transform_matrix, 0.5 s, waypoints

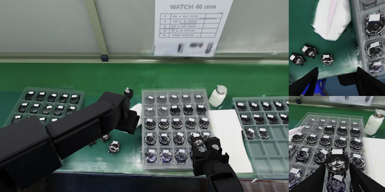R 480 -137 72, 86 16 -49, 18 -98 1, 43. L 537 128 76, -1 -2 -100, -27 -96 2, 69. Camera 287 28 670, 55 4 -84, 3 -100 -3
right matrix: 0.479 0.185 0.858 0.480 0.095 -0.983 0.159 -0.137 0.873 0.005 -0.488 0.072; gripper: 0.043
left matrix: 0.963 -0.271 -0.007 0.537 -0.271 -0.962 -0.018 0.128 -0.002 0.019 -1.000 0.076; gripper: 0.069

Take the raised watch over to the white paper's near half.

right matrix: 0.484 0.076 0.872 0.474 0.033 -0.997 0.069 -0.276 0.875 -0.004 -0.485 0.045; gripper: 0.037
left matrix: 0.721 -0.692 -0.008 0.534 -0.692 -0.721 -0.005 0.219 -0.003 0.009 -1.000 0.040; gripper: 0.070
